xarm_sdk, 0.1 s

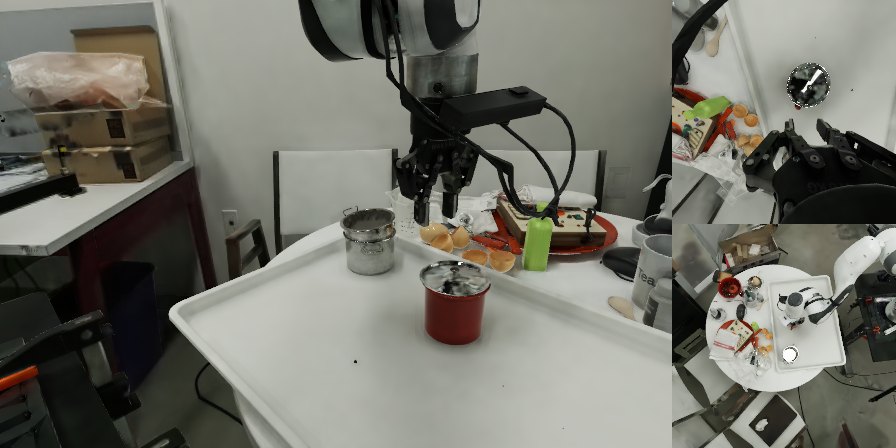R 643 -7 160, 0 1 -100, -98 21 0, 44. Camera 158 -363 403, 59 70 -39, 75 -66 -6
arm.set_servo_cartesian([643.4, -7.3, 160.1, 179.8, 0.5, -102.1])
arm.set_gripper_position(432)

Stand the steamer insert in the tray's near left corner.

arm.set_servo_cartesian([662.9, 32.8, 168.4, 177.9, -1.2, -102.5])
arm.set_gripper_position(425)
